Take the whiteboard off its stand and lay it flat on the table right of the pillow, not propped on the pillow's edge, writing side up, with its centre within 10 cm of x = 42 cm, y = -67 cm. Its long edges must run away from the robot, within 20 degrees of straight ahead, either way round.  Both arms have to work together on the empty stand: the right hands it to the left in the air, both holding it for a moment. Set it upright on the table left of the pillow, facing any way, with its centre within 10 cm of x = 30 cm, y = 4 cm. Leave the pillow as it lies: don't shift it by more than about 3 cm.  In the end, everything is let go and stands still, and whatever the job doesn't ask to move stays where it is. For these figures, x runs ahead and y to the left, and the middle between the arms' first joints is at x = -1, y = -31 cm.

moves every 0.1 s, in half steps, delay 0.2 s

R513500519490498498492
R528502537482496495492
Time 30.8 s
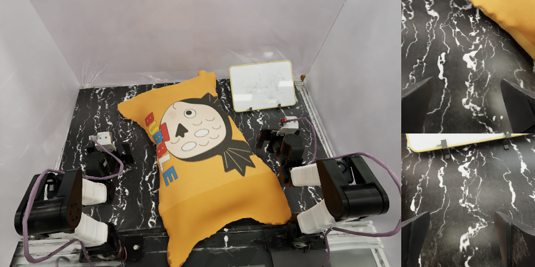C558 R573697375498531595600504501090 L419700360491531595599494511090

R543500562472492495482
R550494580468488492488
R533506560468486492491
R530518549462482492488
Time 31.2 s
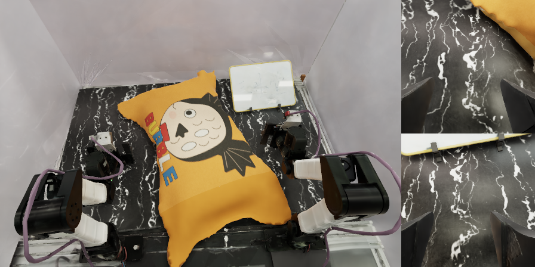C558 R578696381499537593600503500075 L419700360491531595599494511090

R530526545456482490488
R526520541462484492491
R538512550464486490488
R536514540462484492488
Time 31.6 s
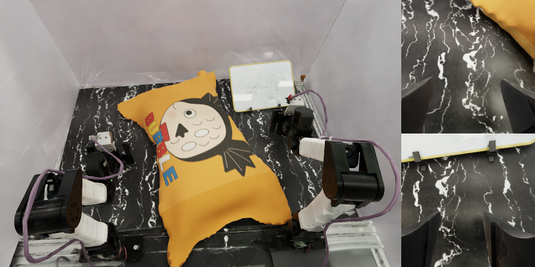C558 R585696391496551586600501504060 L419700360491531595599494511090

R532514540464484492491
R530510535468486494489
R523512521470488495490
R517510519474488497492
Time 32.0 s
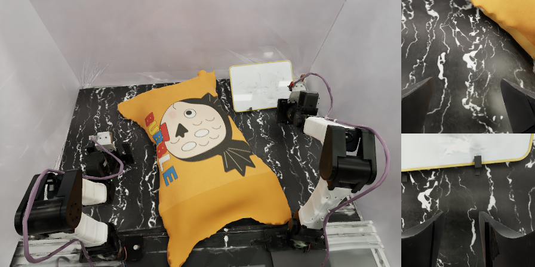C558 R591697400495563578600498508047 L419700360491531595599494511090

R517506517478490497500
R515504513482490497500
R512500511486492497500
R510498510488492497495
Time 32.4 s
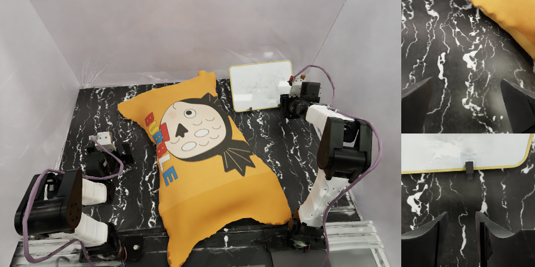C558 R594699404494571570599497511039 L419700360491531595599494511090

R509496512490492498495
R511494515490492498500
R511494515490494498500
R508494510492494500500
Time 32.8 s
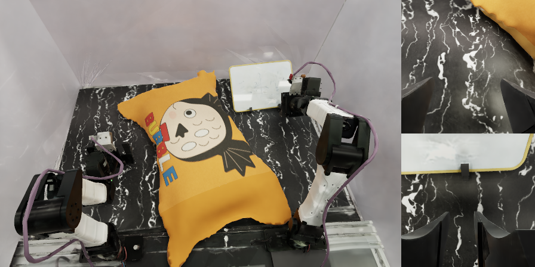C558 R596699406493575566599497513034 L419700360491531595599494511090

R504496504496494500500
R502496500
R502494502
R502494502
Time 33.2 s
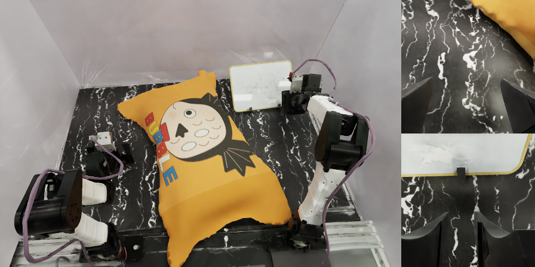C558 R597700407493577563599497514034 L419700360491531595599494511090

R502494502
R502494504
R502492506
R500494506
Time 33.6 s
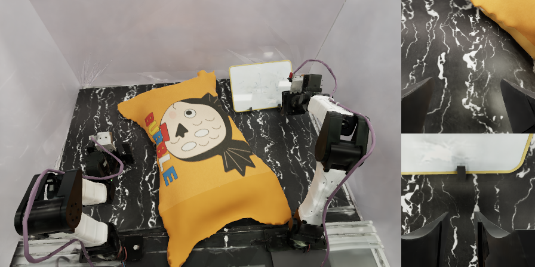C558 R597700407492578562599497516034 L419700360491531595599494511090

R498498504
hold
hold
hold
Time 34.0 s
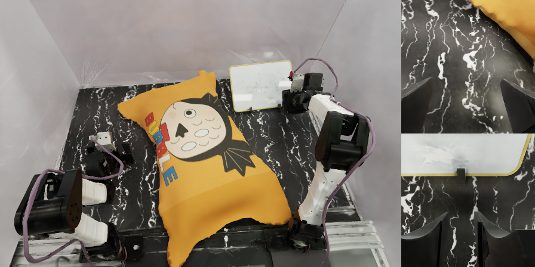C558 R597699408492577563599497517034 L419700360491531595599494511090

hold
hold
R497502518498500500500
R494506534496500500500
R492512552492500498500
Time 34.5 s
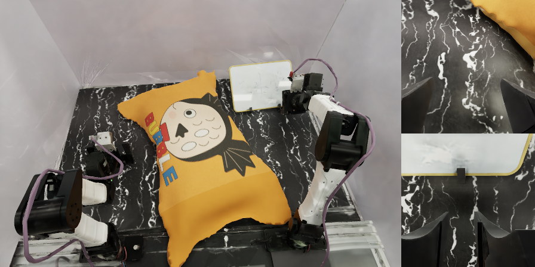C558 R597699408492577563599497517034 L419700360491531595599494511090

R489520556490500498500
R484526543488500497500
R485528529488502497500
R487530513490504500494
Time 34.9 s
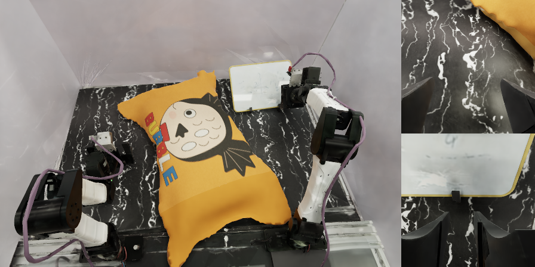C558 R598700417491578562598497518034 L419700360491531595599494511090

R494528510492504498494
R496522508494506498494
R496518508496506498500
R496510504498504498471
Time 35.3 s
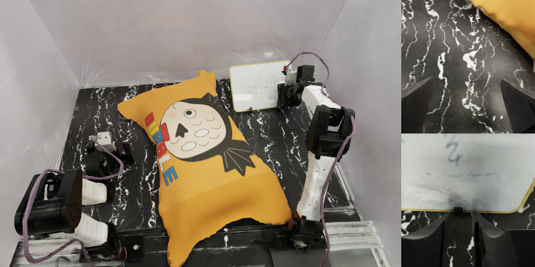C558 R596704421490580559598498519029 L419700360491531595599494511090

R494512502498504500472
R496512500498504500482
R500510500498506498489
R490508492498516498489
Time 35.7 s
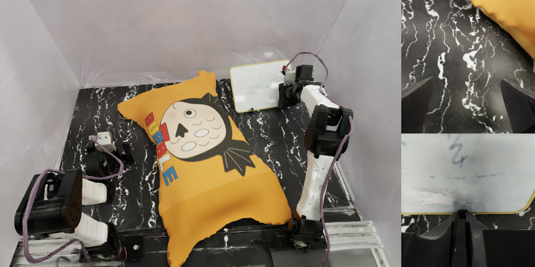C558 R596705422490580559598498519011 L419700360491531595599494511090

R479506481498526498489
R463506470498540500490
R452506456496550500490
R442506449496558502490
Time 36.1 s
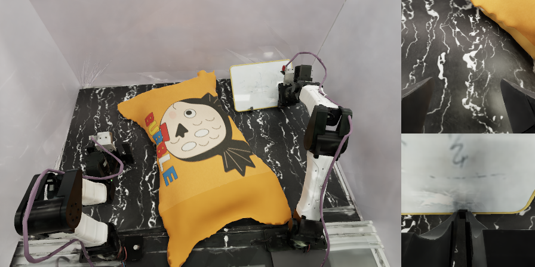C558 R595705422494580560599496515011 L419700360491531595599494511090

R436506447496562504490
R434506447496564504490
R436506447496566504490
R436504449496566504490
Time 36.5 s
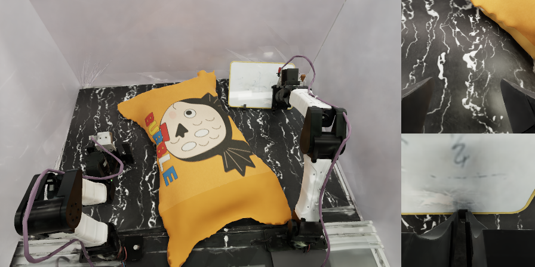C558 R587705417509579560600495492012 L419700360491531595599494511090

R437506445496568504490
R439506443496568504490
R439506443494568504490
R439506445494568504490
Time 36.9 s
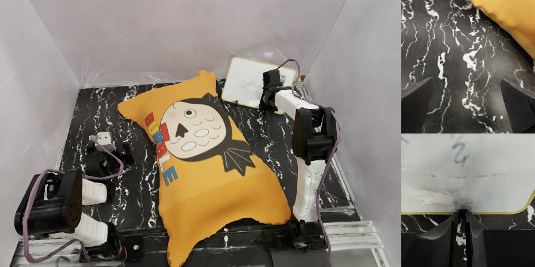C558 R577704414524579557594496466011 L419700360491531595599494511090

R440506453496570502490
R450506460496568500490
R456504460496568498490
R464506462496562496490
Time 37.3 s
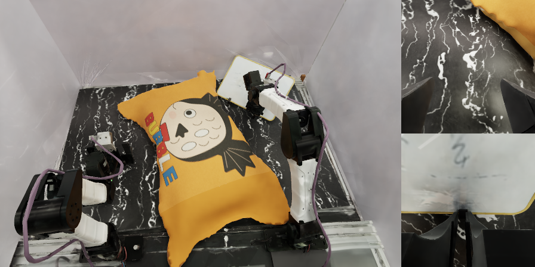C558 R565705409536580548582498443011 L419700360491531595599494511090

R472506463496556496490
R480506461496546494490
R488506463496538494490
R496506466496530492490
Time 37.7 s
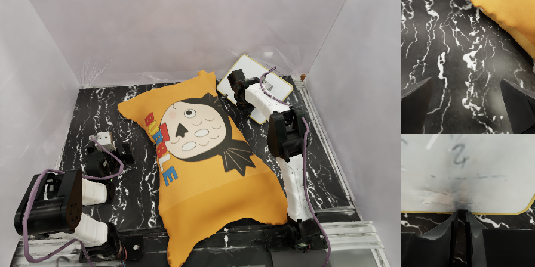C558 R556705408545581538566499425011 L419700360491531595599494511090

R499504472496524492490
R503504474496518492490
R507506476494512492490
R507506478494508492519
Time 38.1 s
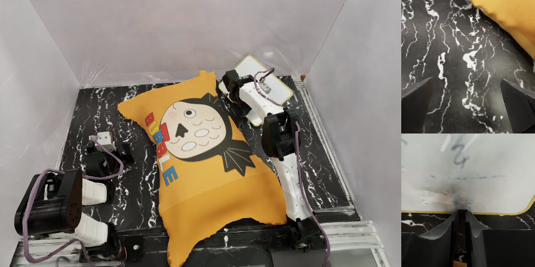C558 R554705407548581532556499417011 L419700360491531595599494511090

R509506480494506492519
R503490476498502494520
R501472476502498496505
R505456470510490500505
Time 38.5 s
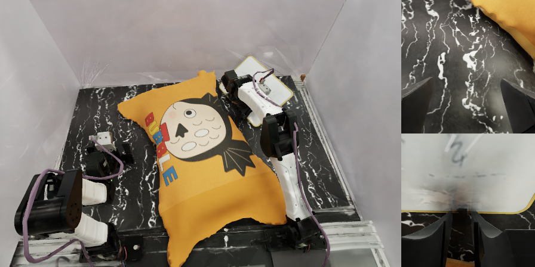C558 R553705406549582530554499416028 L419700360491531595599494511090

R512434469522484507500
R521416469537476516500
R523408477547468524500
R523418489555462531500
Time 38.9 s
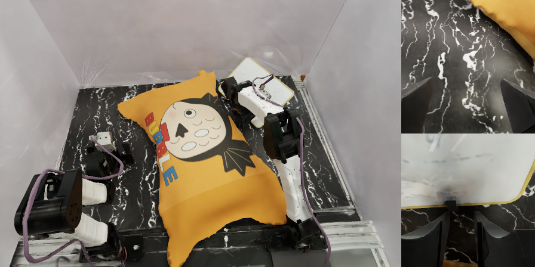C558 R554707397549582529556496417034 L419700360491531595599494511090

R522430499557460533500
R522440501557460533506
R518442499557456531506
R514436497559454531507
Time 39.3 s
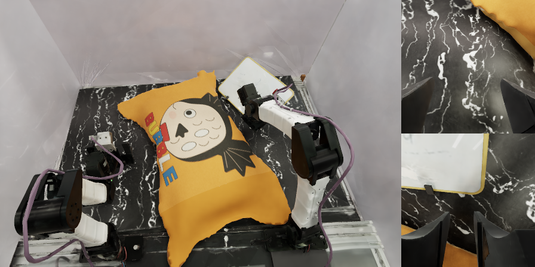C558 R560699387535581548565516426034 L419700360491531595599494511090

R512430495559454529500
R512426493561454529500
R512426491561452527500
R514434493561450527500
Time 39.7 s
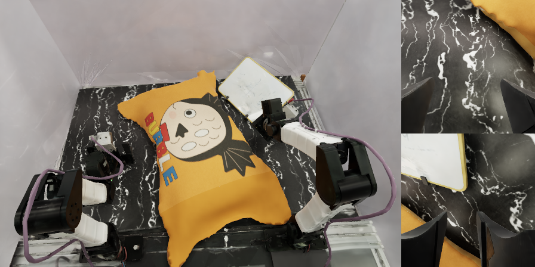C558 R566697381515574565570538440041 L419700360491531595599494511090

R514436499561450525500
R517446519563450523500
R516454533565448523500
R520458547567446521500
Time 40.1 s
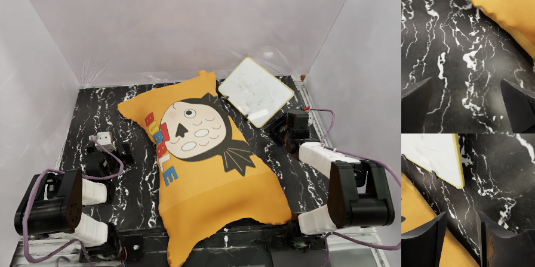C558 R572694377495562578570558458041 L419700360491531595599494511090

R522468549565446519500
R520466543565446517500
R514454539565450513500
R508440534564456507500
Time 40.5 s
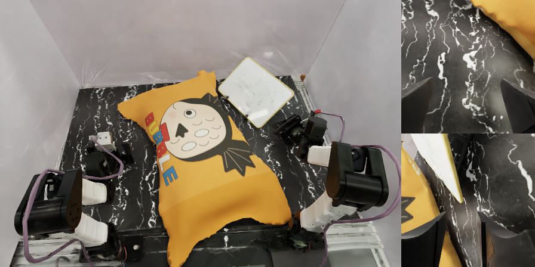C558 R579698383475545586563575479041 L419700360491531595599494511090

R506426534562462505500
R507426528556466503500
R509438520550472502500
R511450513542476500500
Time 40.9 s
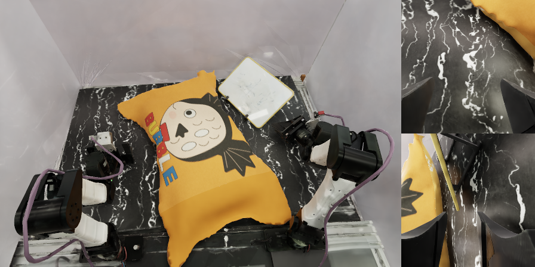C558 R582699388459527587557582501041 L419700360491531595599494511090

R510456508536478500500
R506456504532482498500
R508456504530484497500
R508462502530484497500
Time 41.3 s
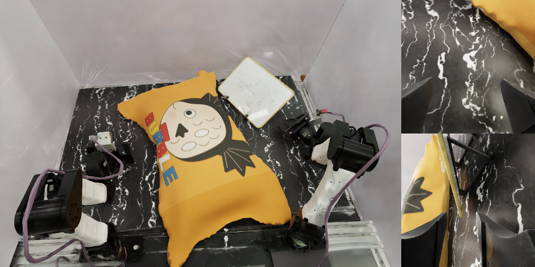C558 R584698391451515586552584515041 L419700360491531595599494511090

R510468502528486497500
R508470500524488495500
R504468496520492493500
R500466494520492491500
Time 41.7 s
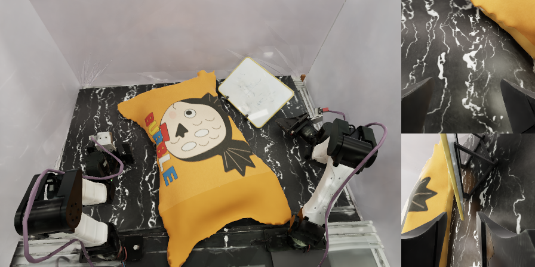C558 R585697392447509585549585522041 L419700360491531595599494511090

R502468496518494491500
R502468496518494491500
R504470496516496491500
R504472498516496493500
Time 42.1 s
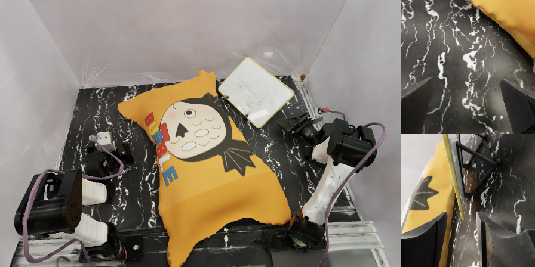C558 R585697392446507584548585524041 L419700360491531595599494511090

R504476498512498495500
R502482500510498494500
R500488500
R500492502
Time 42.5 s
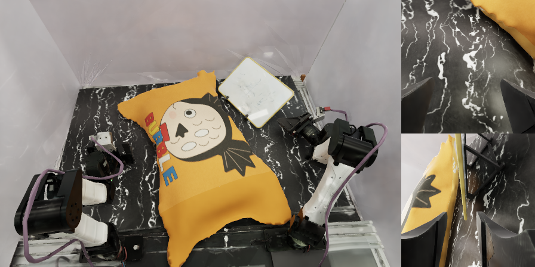C558 R585694392445504583549582529041 L419700360491531595599494511090

R500494502
R502496502
R500496502
hold
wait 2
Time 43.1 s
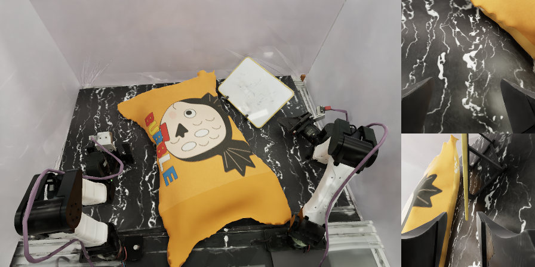C558 R585693392444503583550581531041 L419700360491531595599494511090

hold
R500504500
R500504500
R497502518
R492502536498496500500
R487500553
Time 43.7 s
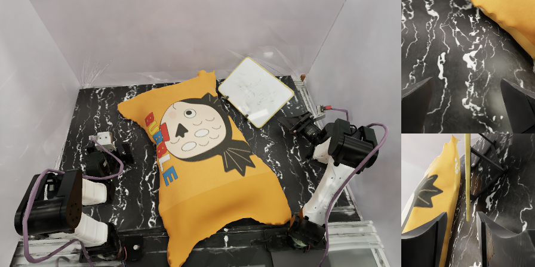C558 R585693392444502583550581532041 L419700360491531595599494511090

R479508563496494502500
R469524557490496504500
R467540553486498505500
R474548541484502507500
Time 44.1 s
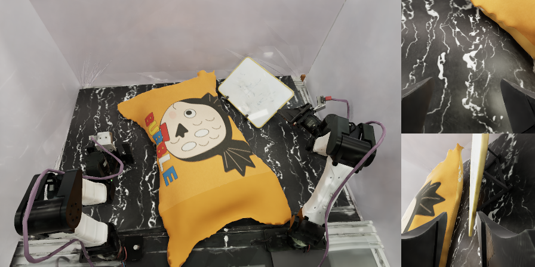C558 R584687400442499581551577538041 L419700360491531595599494511090

R478546533486504505500
R487544521488504505494
R495542512488504505494
R498538508490504504460
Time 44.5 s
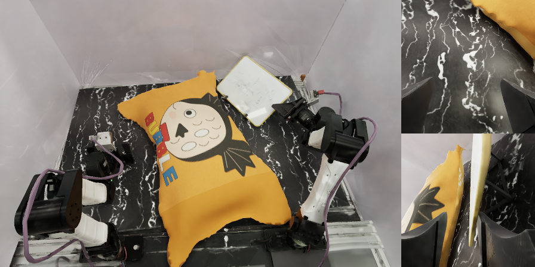C558 R580687406440500580550578537041 L419700360491531595599494511090

R498538506490504504463
R498536506490504504475
R496530504494502504494
R502516506496502502494
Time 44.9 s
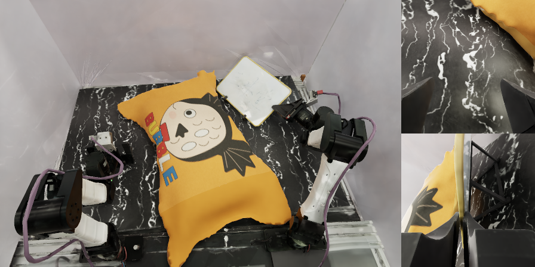C558 R580689407441502581550580534006 L419700360491531595599494511090

R510506508498502502494
R522494511
R529484513
R536464508496504504494
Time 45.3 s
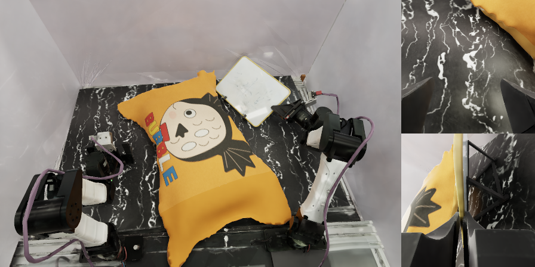C558 R580690407441502581549580534006 L419700360491531595599494511090

R538446502496504504494
R533414486494508508494
R525382471493512512494
R518374469495512512494
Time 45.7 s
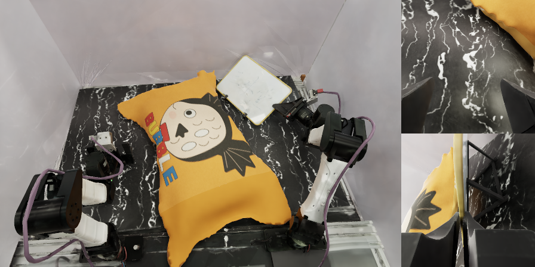C558 R582689409441504581548582531006 L419700360491531595599494511090

R508378466499512512494
R503412476502506508494
R503452482500506508494
R505476486498504508494
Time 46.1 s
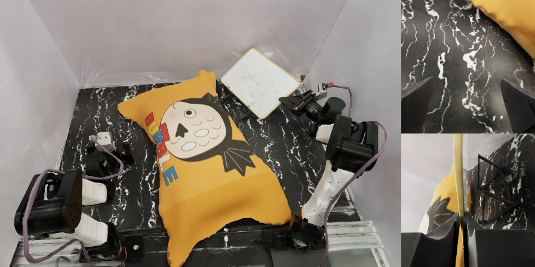C558 R584676406445505583547584526006 L419700360491531595599494511090

R505480486500504506494
R505474488504502504494
R505470488506502502494
R504466490508500502494
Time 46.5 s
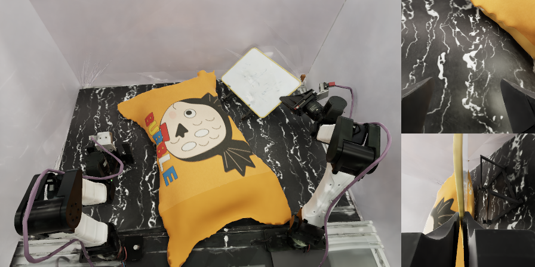C558 R584675405446506584546586523006 L419700360491531595599494511090

R504464492510500500494
R502468496510500498494
R500478498508498496494
R496492498
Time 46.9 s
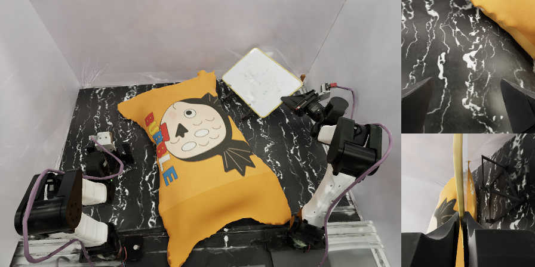C558 R585673404447505585544587522006 L419700360491531595599494511090

R496504500
R498508500
R498508500
R498508500
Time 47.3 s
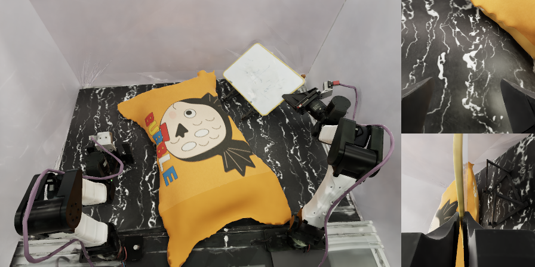C558 R585670404447503585545586525006 L419700360491531595599494511090

R498506500
R498506500
R500506502
R500506502
R500506502
R500506502
R500506502
R502506502
R502506502
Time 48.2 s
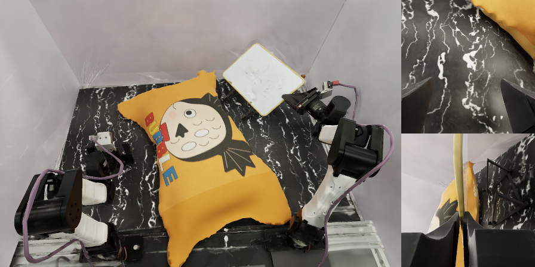C558 R585670404447503585545585526006 L419700360491531595599494511090

R502504502
R503498474494510510494
R505490446487518515494
R506482418483524523494
R510456408487530525494
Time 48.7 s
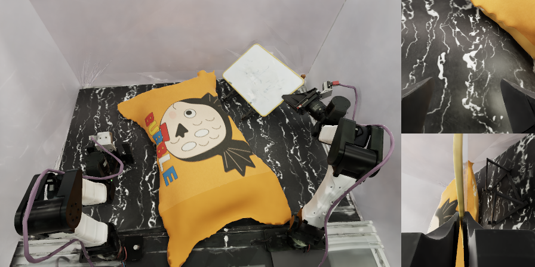C558 R585672403447504585544586524006 L419700360491531595599494511090

R518440423493530522494
R518446425491532524494
R518462423487532527494
R516478425483532529494
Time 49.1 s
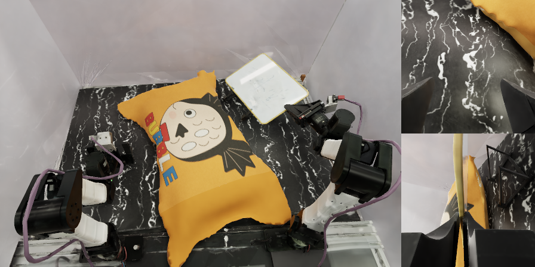C558 R585668389456506590539591513006 L419700360491531595599494511090

R520486421481530529494
R526488421481530527494
R528494419481528527494
R530502415481528527494
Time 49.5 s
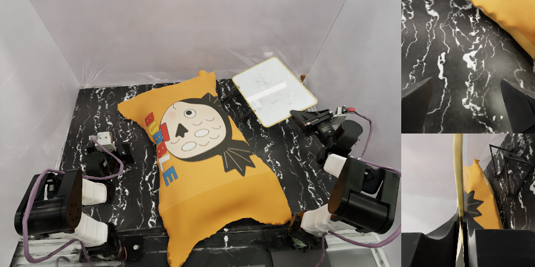C558 R586663377467508594531595503006 L419700360491531595599494511090

R528508413481524527494
R528516409479522529494
R519520433483516525494
R513524433481512527494
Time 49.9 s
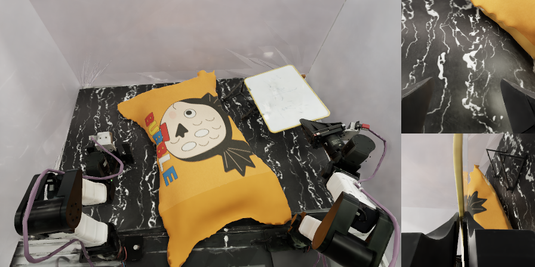C558 R591660363480510597524597495006 L419700360491531595599494511090

R509528428479510529494
R508530418477510531494
R509546432469510525494
R502568452461504522494
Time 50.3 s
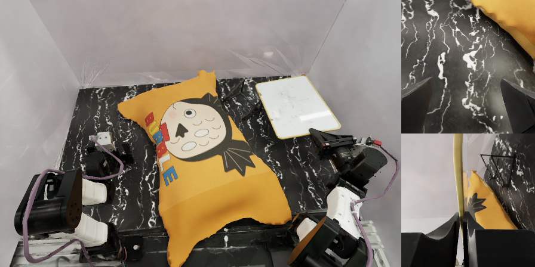C558 R596660353490514598516598487006 L419700360491531595599494511090

R495594480451496520494
R494596496447494516494
R496576506460494506494
R499560512472496499494
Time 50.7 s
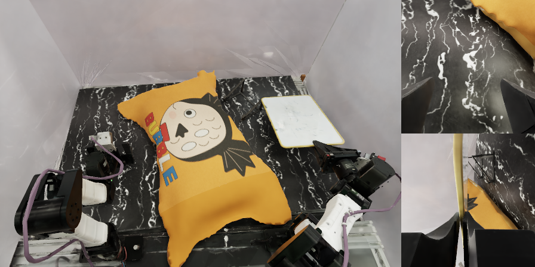C558 R598668345494530595507595471006 L419700360491531595599494511090

R497548512482496497507
R499538514490498496500
R500536510492498498514
R500534504492498496509
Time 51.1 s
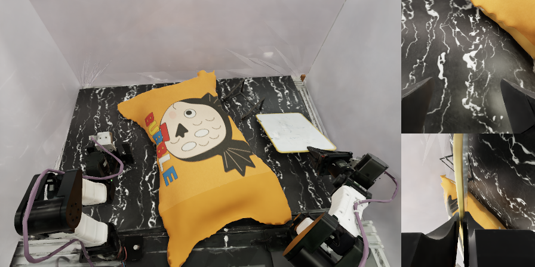C558 R598679346492546589505589455006 L419700360491531595599494511090

R498552494482500499523
R497570488474500501514
R493588484466500502524
R491602480460500502513
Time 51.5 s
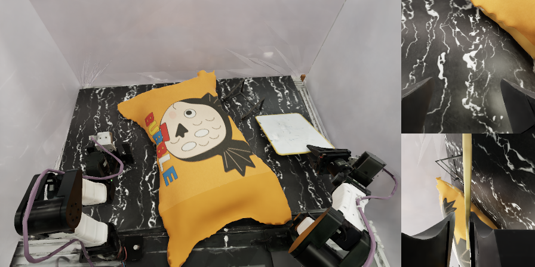C558 R599682348493548588508588453025 L419700360491531595599494511090

R489604479458500504513
R487602477460500504505
R489594477464500504505
R489588475468500502500
